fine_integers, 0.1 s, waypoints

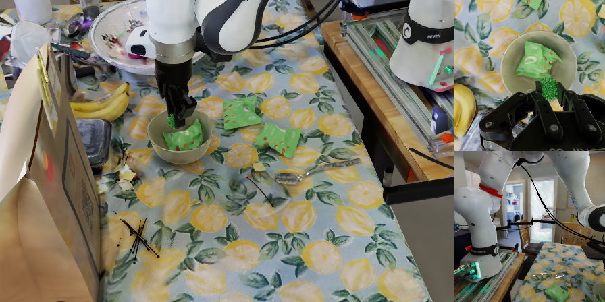R 576 8 114, 1 -2 -100, -27 96 -2, 27. Camera 762 1011 998, -20 -69 -70, -96 28 0
57649,782,11446,-4210,31052,-345,2723

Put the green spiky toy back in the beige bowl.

59054,-34,11064,-4433,31131,-44,0
